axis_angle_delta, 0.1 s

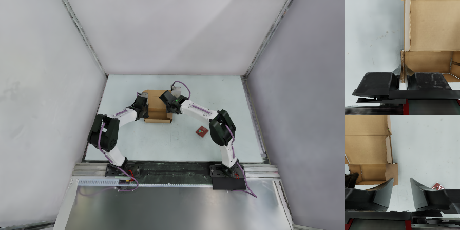R 363 1 118, 63 -3 -77, -3 -100 1, 53. L 372 208 45, 62 -1 -79, -3 -100 0, 8. Camera -179 2 985, 50 2 -87, 1 -100 -1

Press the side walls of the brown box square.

right position: 0.2 0.3 -2.6; rotation: -0.18 0.76 0.63 0.6; gripper: 5.3
left rotation: 0.32 0.95 0.02 0.1; gripper: 0.1
